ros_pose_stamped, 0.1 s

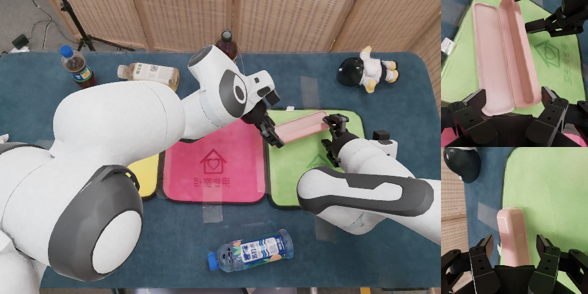R 601 -290 57, 69 15 -70, -69 -14 -71, 58. L 588 -151 39, -20 -64 -74, -88 -22 42, 75. Camera 235 -11 836, 36 2 -93, 7 -100 1
right_pose: {position: {x: 0.6011, y: -0.2901, z: 0.0567}, orientation: {x: -0.717, y: 0.581, z: -0.240, w: 0.301}}
right_gripper: {position: 0.0583}
left_pose: {position: {x: 0.5885, y: -0.1510, z: 0.0388}, orientation: {x: 0.774, y: -0.522, z: 0.103, w: 0.344}}
left_gripper: {position: 0.0747}

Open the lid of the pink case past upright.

right_pose: {position: {x: 0.5738, y: -0.2989, z: 0.0728}, orientation: {x: -0.726, y: 0.581, z: -0.228, w: 0.287}}
right_gripper: {position: 0.0584}
left_pose: {position: {x: 0.5873, y: -0.1470, z: 0.0438}, orientation: {x: 0.772, y: -0.524, z: 0.102, w: 0.344}}
left_gripper: {position: 0.0849}
